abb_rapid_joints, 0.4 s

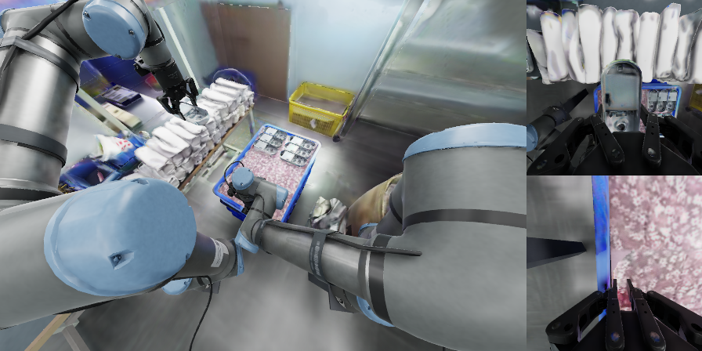R joints -20 -107 -119 -44 90 5, 290 118 34, 0 0 -100, 91 -42 0, 20. L joints -70 -93 -75 -102 90 -46, 522 351 408, 0 0 -100, 91 -42 0, 67. Camera 66 -1 761, 49 11 -87, 10 -99 -7
T_ROB_R: MoveAbsJ [-19.6,-106.7,-119.2,-43.9,90.1,4.9], vmax, fine, tool0;
T_ROB_R: g_MoveTo 19.7;
T_ROB_L: MoveAbsJ [-70.1,-93.0,-75.3,-101.6,90.4,-46.2], vmax, fine, tool0;
T_ROB_L: g_MoveTo 66.5;

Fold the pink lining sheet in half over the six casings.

T_ROB_R: MoveAbsJ [-18.8,-107.1,-119.5,-43.3,90.0,4.7], vmax, fine, tool0;
T_ROB_R: g_MoveTo 20.2;
T_ROB_L: g_MoveTo 53.6;
